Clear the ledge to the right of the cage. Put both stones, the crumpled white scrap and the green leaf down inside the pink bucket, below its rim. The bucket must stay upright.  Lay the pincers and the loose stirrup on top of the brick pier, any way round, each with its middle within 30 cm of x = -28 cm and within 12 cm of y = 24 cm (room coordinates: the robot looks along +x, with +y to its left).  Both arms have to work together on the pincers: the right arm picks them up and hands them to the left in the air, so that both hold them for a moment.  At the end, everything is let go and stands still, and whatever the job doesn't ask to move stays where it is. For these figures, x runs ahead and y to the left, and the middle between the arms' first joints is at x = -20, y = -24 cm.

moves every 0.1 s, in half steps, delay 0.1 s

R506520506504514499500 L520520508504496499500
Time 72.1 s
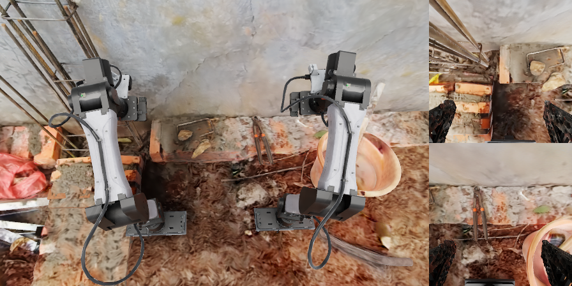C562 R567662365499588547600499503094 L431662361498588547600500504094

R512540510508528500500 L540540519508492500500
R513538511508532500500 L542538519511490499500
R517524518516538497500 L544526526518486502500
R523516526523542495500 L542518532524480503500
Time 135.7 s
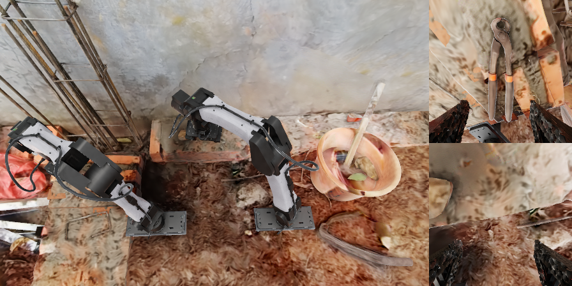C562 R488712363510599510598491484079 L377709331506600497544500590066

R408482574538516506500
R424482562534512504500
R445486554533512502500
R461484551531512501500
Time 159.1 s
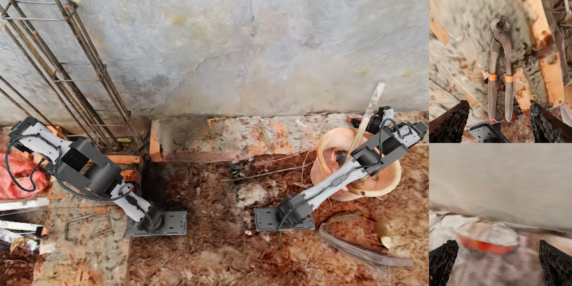C562 R652730399460538584592521534089 L377709331506600497544500590066

R479486512498500508500
R479486512498498508500
R480486510498498508500
R485488508
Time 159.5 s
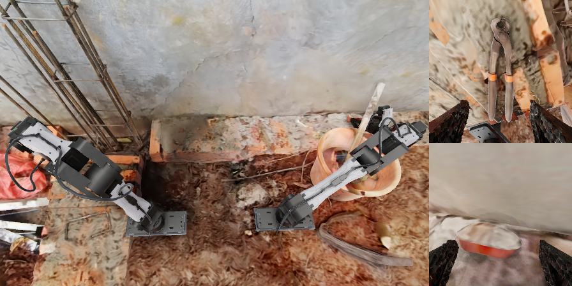C562 R651730400460537584592522534089 L377709331506600497544500590066

R491488501
R497490497
R500490494
R502492494
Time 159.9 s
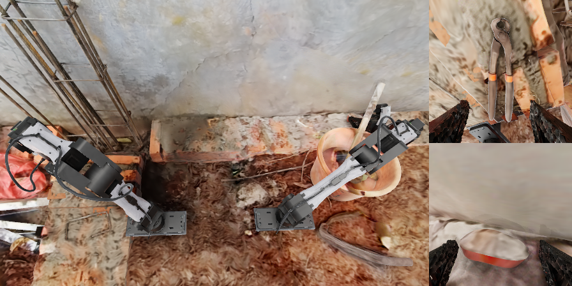C562 R649729402459537583591524534089 L377709331506600497544500590066

R504492495
R505492497
R505494497
R507494498
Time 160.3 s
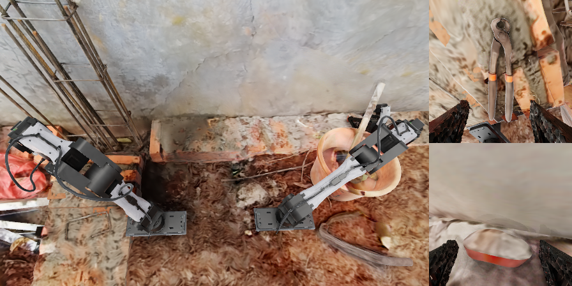C562 R648729401458537583590526534089 L377709331506600497544500590066

R506494500
R504494501
R503494503
R504494501
R504494501
R504494501
R503494503
R503494503
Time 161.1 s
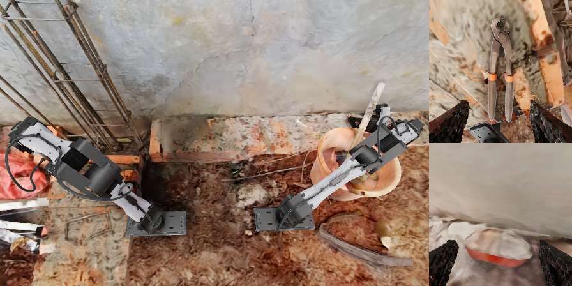C562 R648729401458537583590526534089 L377709331506600497544500590066

R502496507
R500500513501504498500
R500500513501504498495
R502502507501504498495
R502504507501502498494
R500510506500502500494
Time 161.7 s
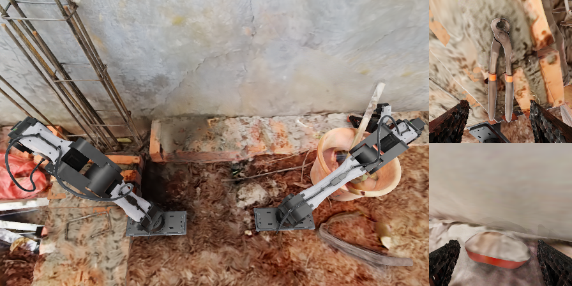C562 R649727402459537583591525533085 L377709331506600497544500590066

R498512506499502502494
R496512505499502502494
R497510503499500502494
R496506505500500500494
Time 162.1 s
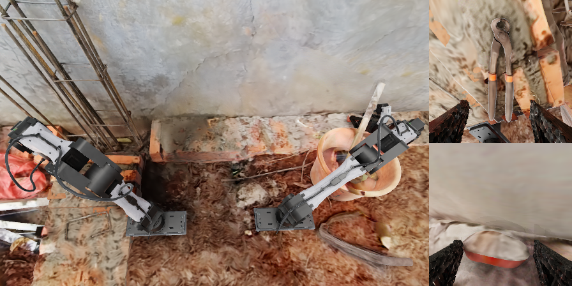C562 R649729402460537584591526532076 L377709331506600497544500590066

R499502504501500498494
R499502504501500498494
R500502500501500498494
R500500500498500499494
